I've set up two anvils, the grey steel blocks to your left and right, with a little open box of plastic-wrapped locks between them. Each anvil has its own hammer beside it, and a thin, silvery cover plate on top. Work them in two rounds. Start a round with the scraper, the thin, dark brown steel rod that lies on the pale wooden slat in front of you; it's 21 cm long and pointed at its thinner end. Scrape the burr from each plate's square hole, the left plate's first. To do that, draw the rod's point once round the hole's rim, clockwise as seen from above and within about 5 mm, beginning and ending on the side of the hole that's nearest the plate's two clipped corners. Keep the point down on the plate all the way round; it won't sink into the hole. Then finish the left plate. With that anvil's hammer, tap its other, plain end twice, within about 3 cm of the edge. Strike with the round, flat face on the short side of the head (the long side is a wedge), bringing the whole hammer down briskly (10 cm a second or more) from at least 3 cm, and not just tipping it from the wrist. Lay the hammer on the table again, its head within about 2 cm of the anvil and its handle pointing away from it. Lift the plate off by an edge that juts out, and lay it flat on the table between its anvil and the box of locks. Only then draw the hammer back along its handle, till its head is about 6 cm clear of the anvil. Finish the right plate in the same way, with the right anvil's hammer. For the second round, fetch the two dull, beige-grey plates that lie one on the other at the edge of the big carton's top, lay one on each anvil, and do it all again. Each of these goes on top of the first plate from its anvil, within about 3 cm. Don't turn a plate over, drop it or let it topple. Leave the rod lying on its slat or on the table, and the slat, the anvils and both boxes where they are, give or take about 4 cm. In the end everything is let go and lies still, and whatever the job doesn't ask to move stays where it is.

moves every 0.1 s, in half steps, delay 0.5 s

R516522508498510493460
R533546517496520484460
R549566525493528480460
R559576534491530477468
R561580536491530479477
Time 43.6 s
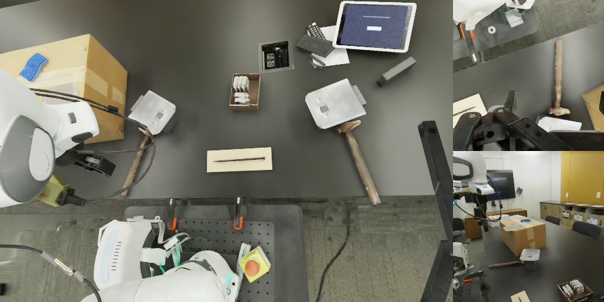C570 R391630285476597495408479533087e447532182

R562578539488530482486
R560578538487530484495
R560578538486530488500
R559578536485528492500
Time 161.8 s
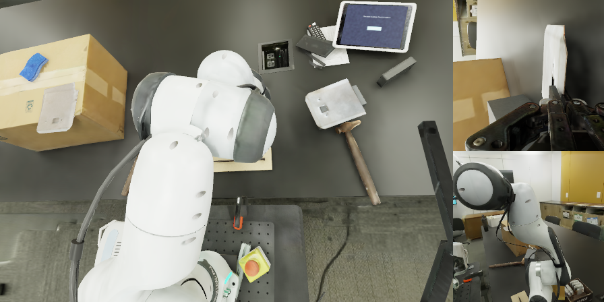C570 R434723367429541557531591474006e474584291

hold
hold
hold
R499500498500498500529
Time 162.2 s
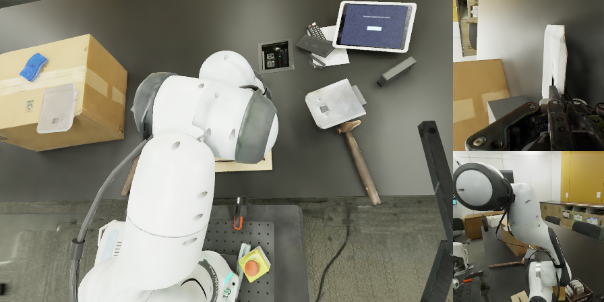C570 R434723367429541557531591474006e474584291

R499500498500498500529
R499500498500498500527
R499500498500498500518
R499500498500498500509
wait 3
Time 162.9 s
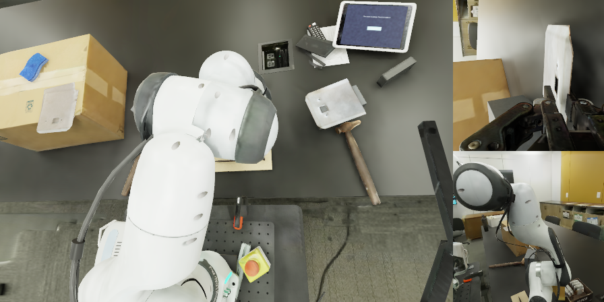C570 R434723367429541557531591474025e474584291

hold
hold
hold
hold
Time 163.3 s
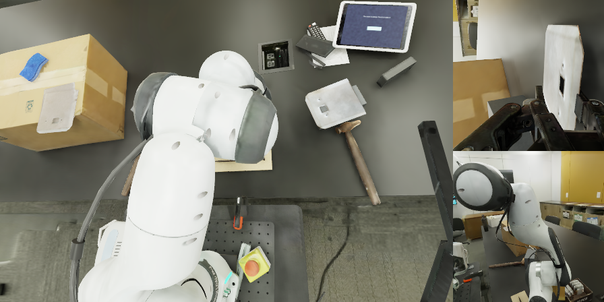C570 R434723367429541557532591474035e474584291

hold
hold
hold
hold
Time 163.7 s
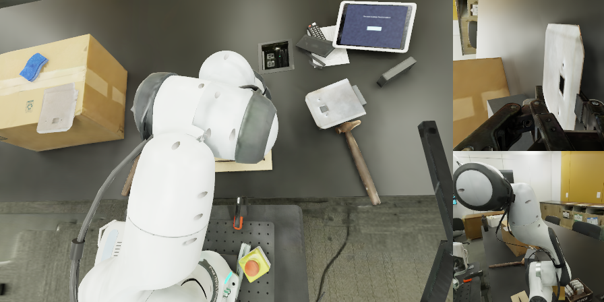C570 R433723367428541557532591475035e474584291

hold
R502510500495500495500
R502522499492500490500
R505532497487500484500
R504538499484502481500
R504536501484502481500
R503534505486502484500
R504528507487504486500
R506524508486506488500
R516518502490506491500
R521512497491506494500
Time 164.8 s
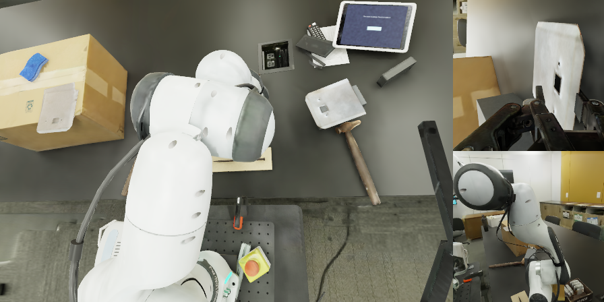C570 R434727365431549553539587471035e472584292

R529508491493508496500
R532504488495506497500
R532494481494506499500
R531484477494506499500
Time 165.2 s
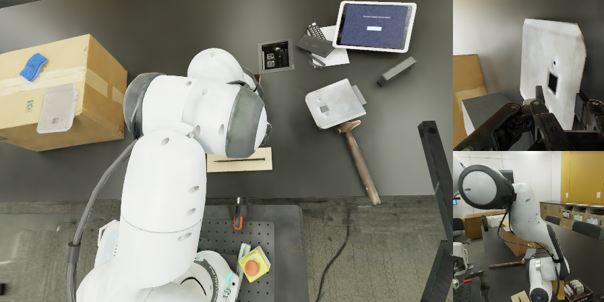C570 R434730365433553551543585469035e470584292

R524458479
R517430482
R508410484503490497540
R503398480508478494540
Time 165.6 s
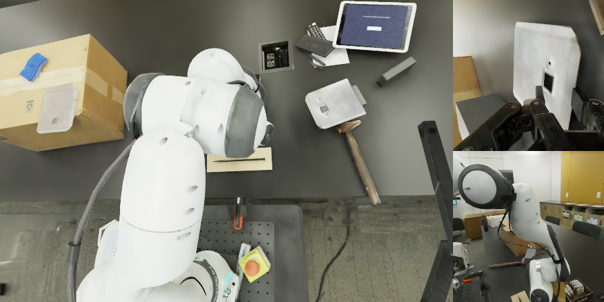C570 R438731364434555551544583467035e470584292

R495406478511466490539
R490420475514460487530
R480434472514458485522
R473444470516456486513
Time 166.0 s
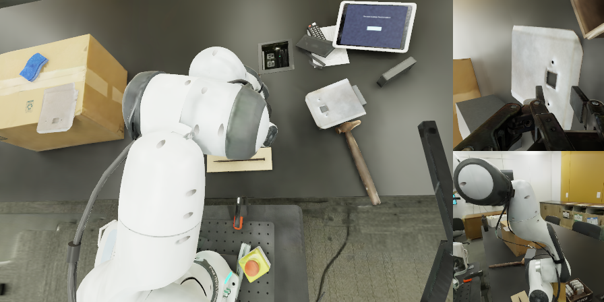C570 R441725362434556551547583469042e471579290

R463452468517454484505
R461454467517452482500
R457456468517450482500
R457456468517450482500
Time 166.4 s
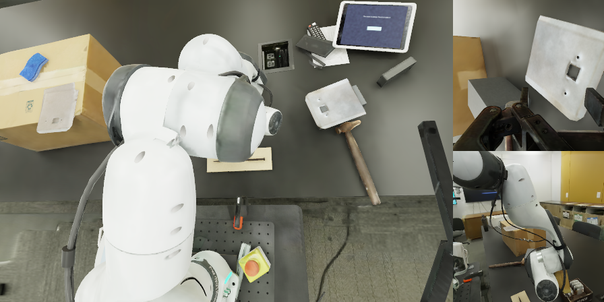C570 R440715361429557542555582484072e469571288

R455458468519452482500
R453460467519452482500
R453462465517452484500
R453466465517450482500
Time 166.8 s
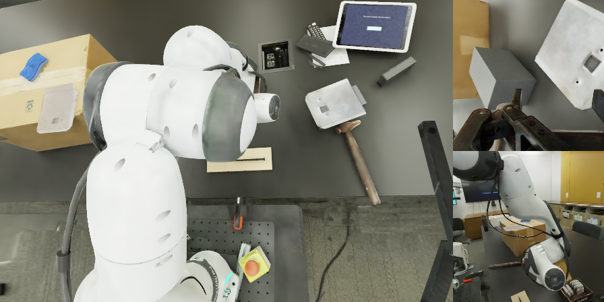C570 R434710358425559529563577505077e466567286

R453468467517450482500
R450468469519452482500
R450470469519452482500
R452474469519452482500
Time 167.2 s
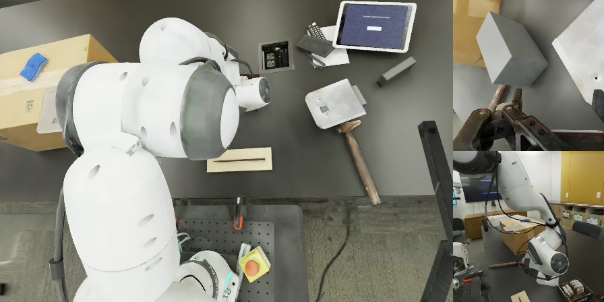C570 R427706354424564515565570528077e461563285

R454478470519452482500
R456480472521452481500
R455482474521452481500
R455484476523452481500
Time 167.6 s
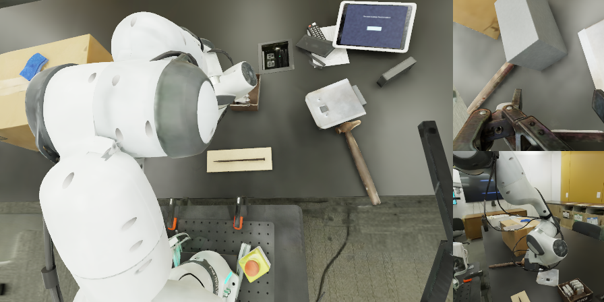C570 R417702350428569499558562553077e454559284

R453486475523454481500
R450488477523454483500
R450488477525452484500
R448490478525452484500
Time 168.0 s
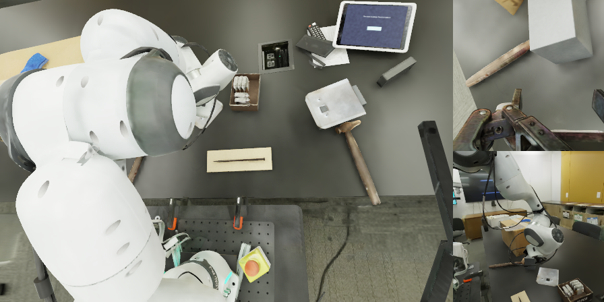C570 R409700346435574487545553572077e448556282

R447490480524452486500
R445492480524452486500
R445494482526452488500
R445496482526452488500
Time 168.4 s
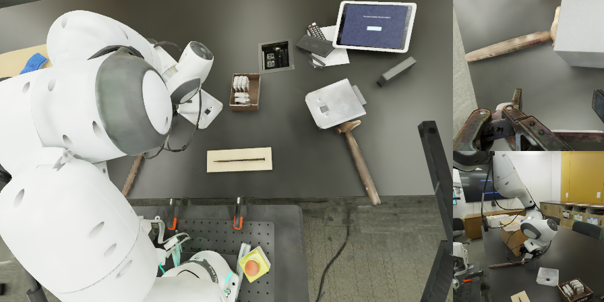C570 R402699343443580479531544584077e442555281

R445498482525452490500
R445500482525452490500
R444502484527452490500
R444504486527452492500
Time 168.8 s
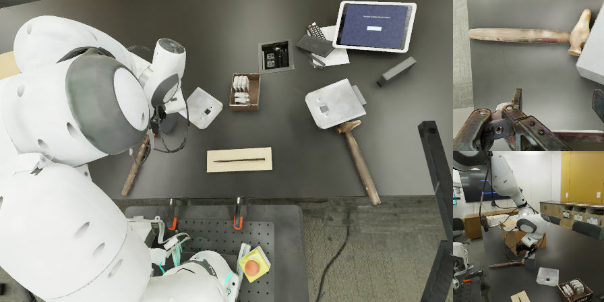C570 R393699339455585474510534594077e436554279

R444506486527450492500
R444510486525450492500
R446516486525450492500
R445522488526450494500
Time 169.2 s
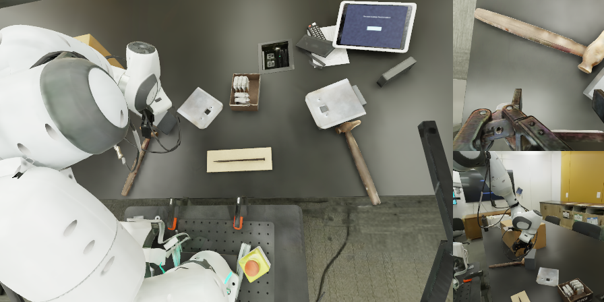C570 R383700336468591473484523596077e429553277

R447530489526450494500
R451536491524450496500
R453542492524450496500
R456544495524450496500
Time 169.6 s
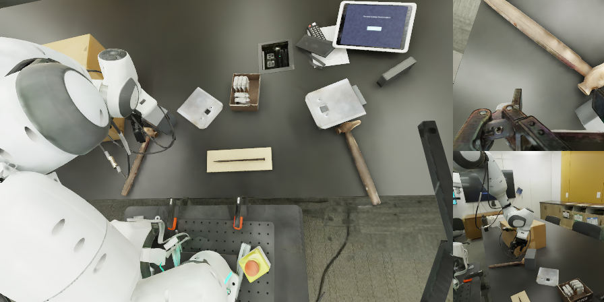C570 R376701333477594475463515592077e423554275

R459548500524450496500
R460550502524450494500
R466552506524450494500
R467554508524450496500
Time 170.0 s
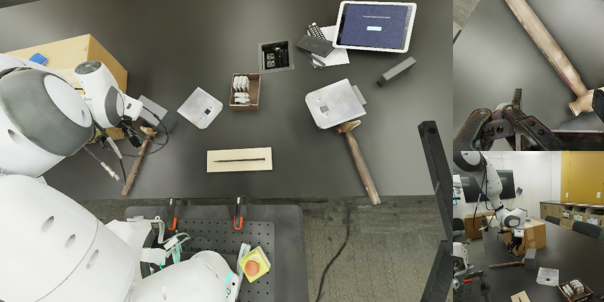C570 R368706329487597481438507578077e417556274

R470562511524450496500
R476568514522450495500
R480576515517462496500
R481576518515474500500
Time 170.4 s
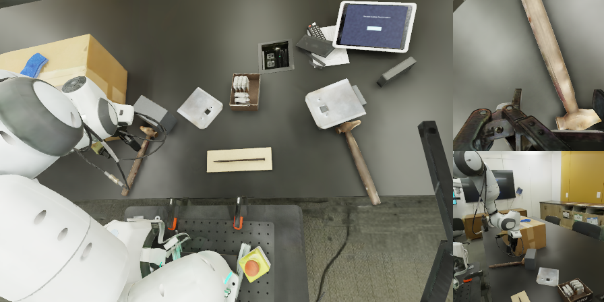C570 R364711327495599487422504562077e411559274

R482564520510482501500
R486556521508490502500
R486546521508494502500
R484540521507496504500
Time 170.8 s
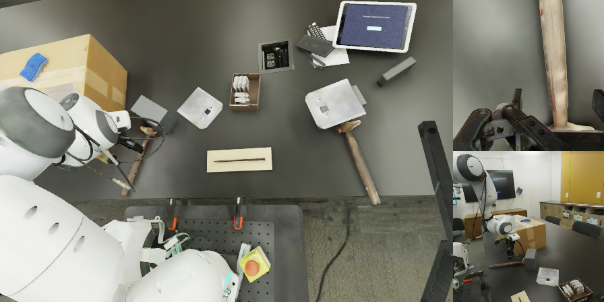C570 R362720326500600495409502542077e405564274

R483528518507496504500
R483524516507496504500
R483522516505498503500
R483522516505498503500
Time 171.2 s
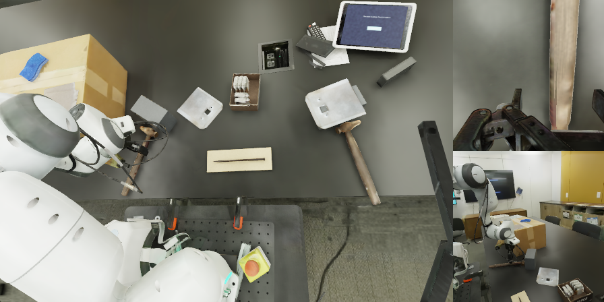C570 R362729326502600497407503537077e402570275

R483520516505498503500
R484520514505498503500
R484522514505498503500
R484518514505498503500
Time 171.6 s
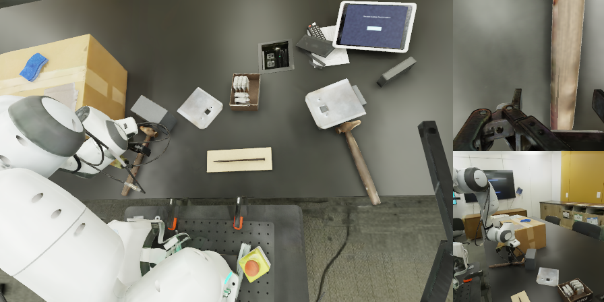C570 R362733326501600497407502536077e401574277

R484514514507498504500
R486508515507498504500
R486506513505498503500
R486504513505498503500
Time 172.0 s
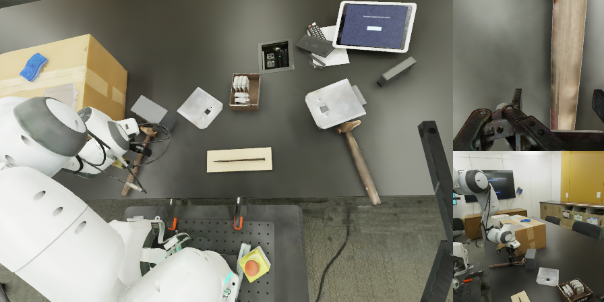C570 R362735326502600497407503536077e400576277

R486504513505498503500
R487504509
R492504506
R495502503
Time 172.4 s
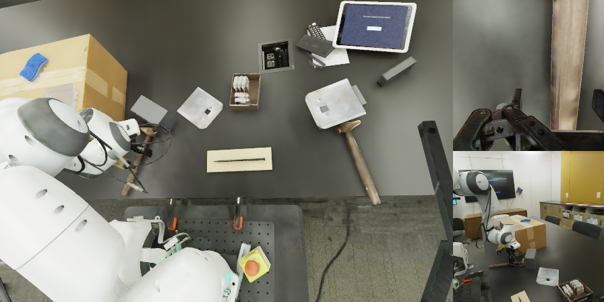C570 R361736327501600497407502536077e400577277

hold
hold
hold
hold
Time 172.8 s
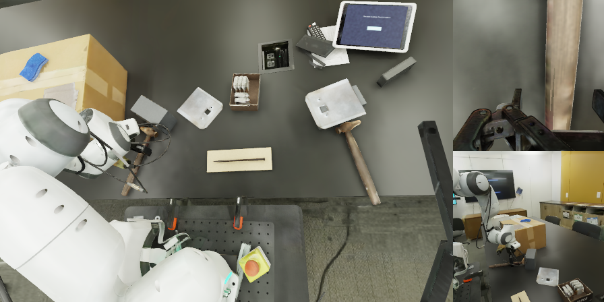C570 R360737328500600500406500535077e400578277

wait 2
R500498498500502500460
R500498498500500500460
R500498498500500500460
R500498498500500500460
R500498498500500500460
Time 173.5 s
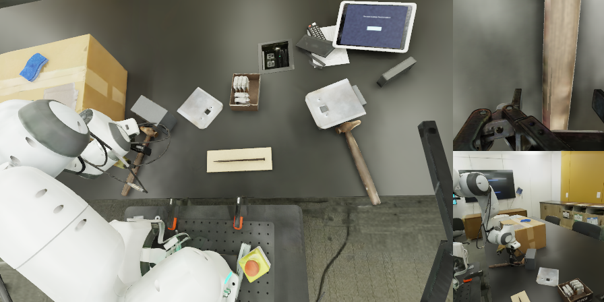C570 R360737328500600500406500535075e399578277

R500500498500500500460
R502498499500500500463
R500498498500500500471
R500498498500500500471
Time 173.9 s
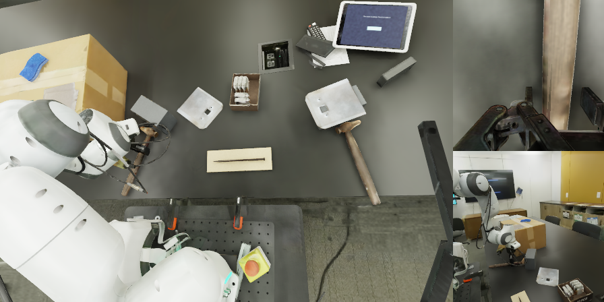C570 R360737328500600500406500535046e399578277

R500498498500500500471
hold
hold
hold
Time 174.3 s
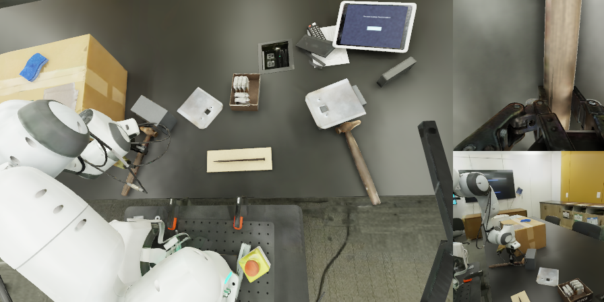C570 R360737328500600500406500535030e399578277

hold
R497476489
R494452482
R488454460
R484456450
R487464455
R490474458
R492480467
R495484472
R496488483
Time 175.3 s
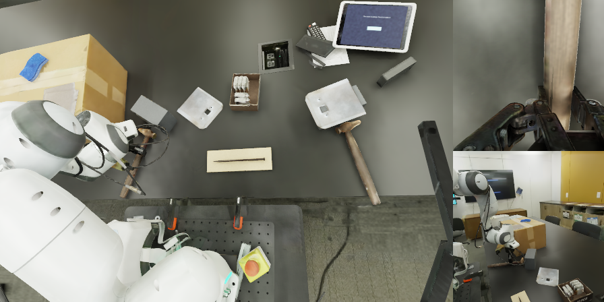C570 R358735324500600500406500534030e398576275

R496492491
R497496497
R498496501
R497500503
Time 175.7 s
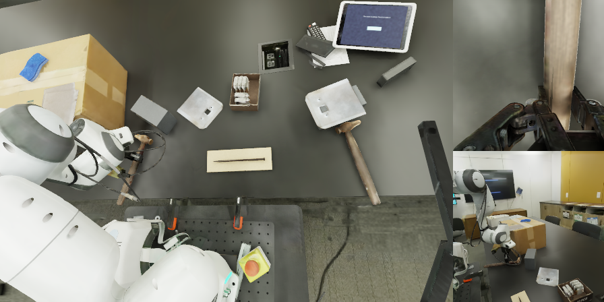C570 R356735318500600499405500532030e396574273

R497506503
R495506505
R495504505
R494502507
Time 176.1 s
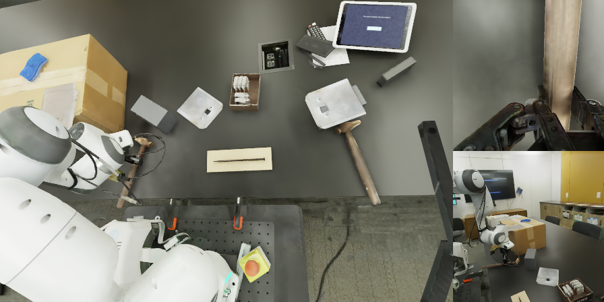C570 R356735316500600499405500532030e395574272

R492498508
R492496508
R492496508
R492496508
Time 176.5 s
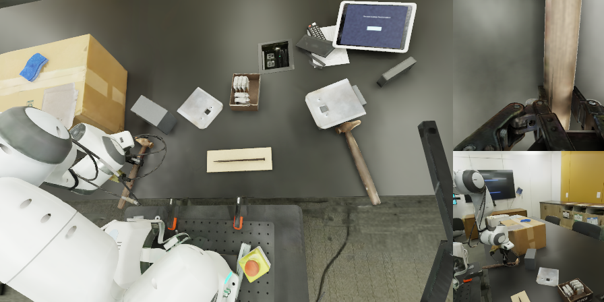C570 R357736315500600499405501532030e395575272

R492496506
R495498505
hold
hold
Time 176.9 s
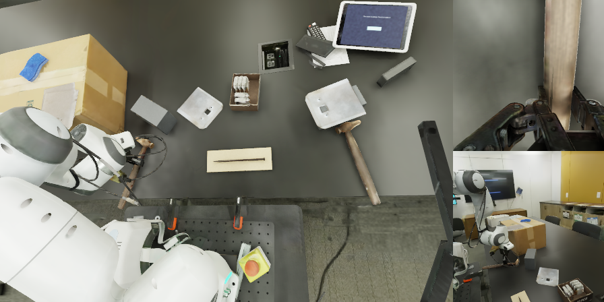C570 R357737316500600499406500534030e395575272

hold
hold
R502502499498498500525
R502502499498498500525
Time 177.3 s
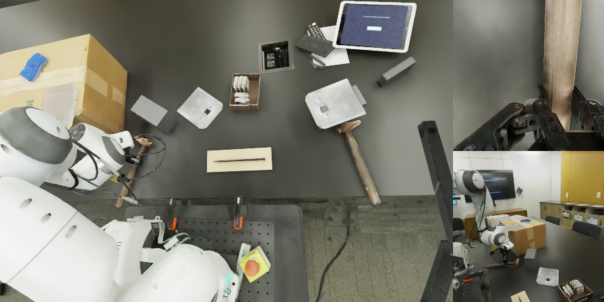C570 R355736317500600500407499536030e395575272

R502502499498498500525
R504502499498498500517
R505504495499500498508
R507504496
R505504495
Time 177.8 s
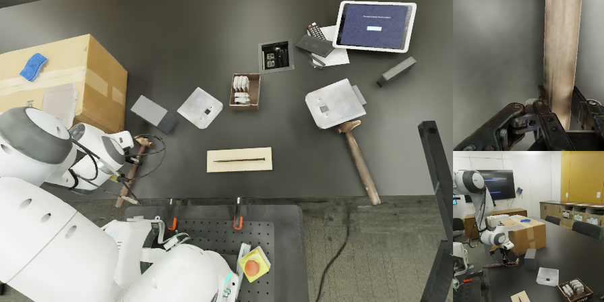C570 R355736317499600500406499535042e395575272

R505502497
hold
hold
hold
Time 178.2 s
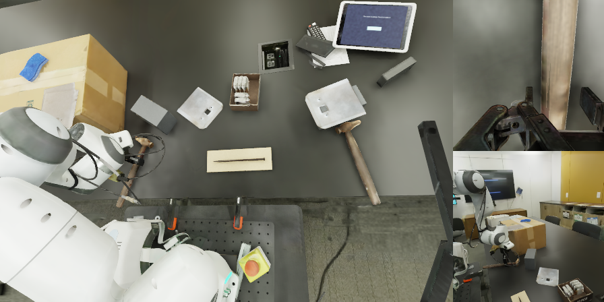C570 R355736317500600500406500535054e395575272

hold
R502460499500500500522
R502420499500498502522
R525386498495494503520
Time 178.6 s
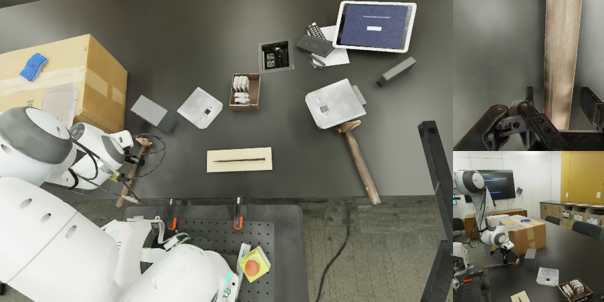C570 R356736317500600500406500535054e395575272

R551360494491490502511
R579374491487488501500
R596398489487486503500
R593426485489486503500
R593448483489486501500
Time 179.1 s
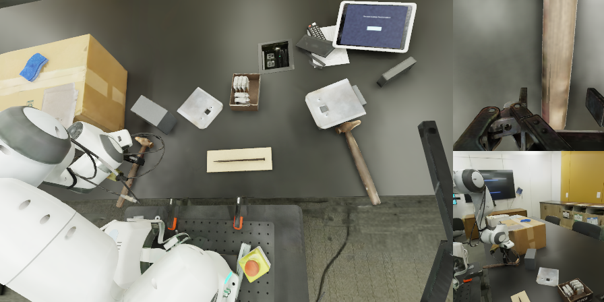C570 R355731318500600500406500535074e398570271

R591460482491486502500
R565470481493488502500
R566472484493488502500
R569472487493488502500
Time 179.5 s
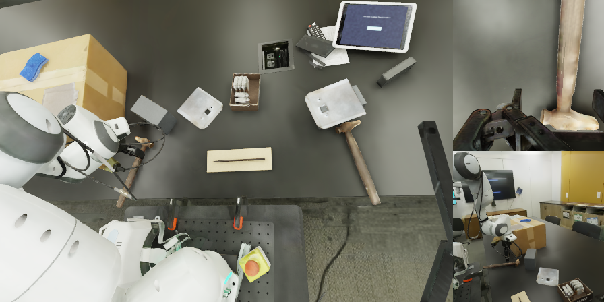C570 R367716320501600495405502532077e407559270

R582472488493486502500
R591472490493486502500
R596474489493488502500
R596476489493488502500
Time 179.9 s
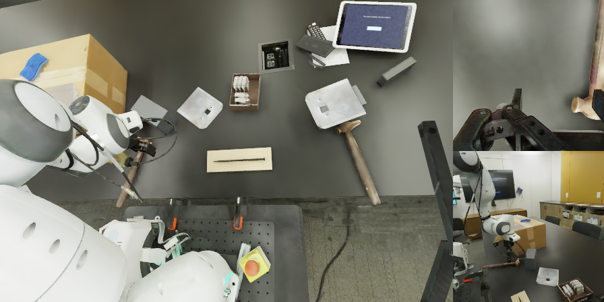C570 R379713319502600492405505529077e414553271

R594476489493488502500
R594478489493488504500
R596478489493488504500
R596480487493488504500
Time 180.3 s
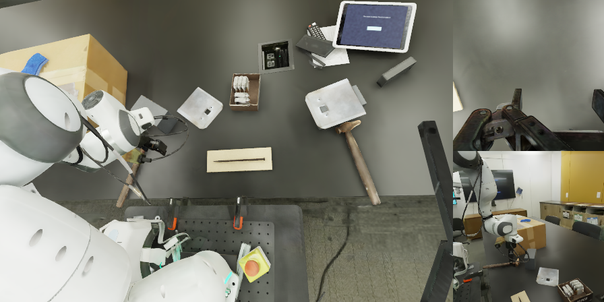C570 R392712319503599488404506526077e420551271

R596480487495488503500
R594482487495488503500
R594482487495488505500
R592482486495488505500
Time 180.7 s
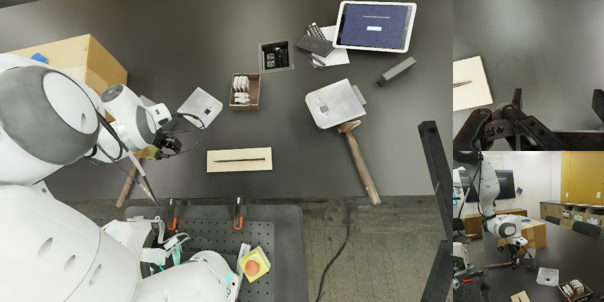C570 R407711319504599484403507523077e427549272

R594482489497488505500
R594482489497488505500
R594484489496488507500
R594484489496488507500
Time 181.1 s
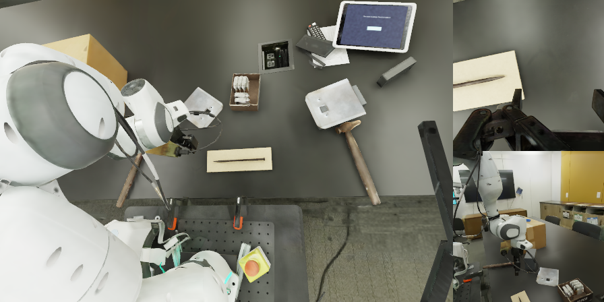C570 R422710318504598481402508521077e434547273

R593484491496488507500
R591484490499490506500
R591484492498490508500
R591484492498488508500
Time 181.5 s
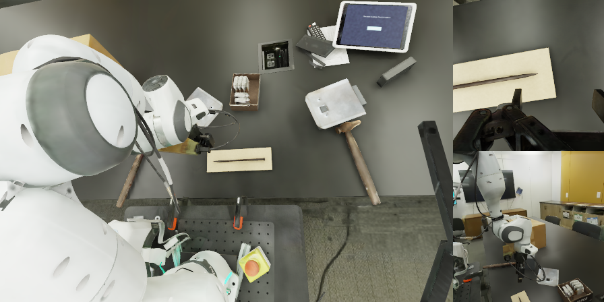C570 R437710317504598478402508518077e440546273

R590484494498488508500
R591484499500488508500
R590484502500488506500
R592484505500488506500
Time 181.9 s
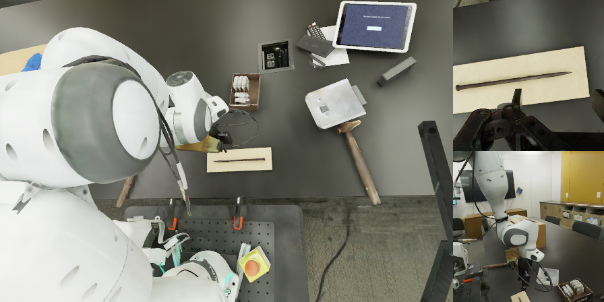C570 R454710315503597476401506515077e448546273

R591486507500488506500
R593486507502488507500
R593488509502488507500
R595490510502488507500
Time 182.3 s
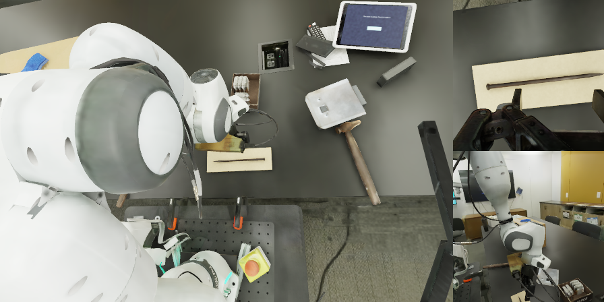C570 R468709314501597475401505512077e454546272

R594492512502488507500
R594496512502488507500
R595500514502488507500
R595502514502488507500
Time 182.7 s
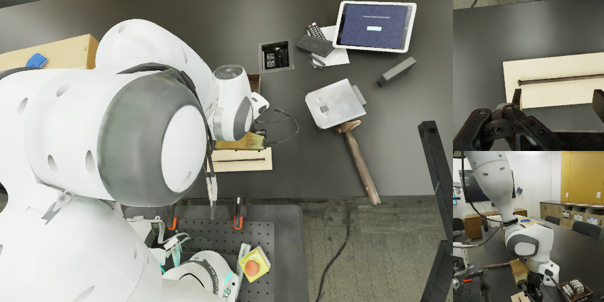C570 R481707314501597475401503510077e459546271

R597504515503488505500
R597504515503486505500
R597506517503486505500
R597506517503486505500
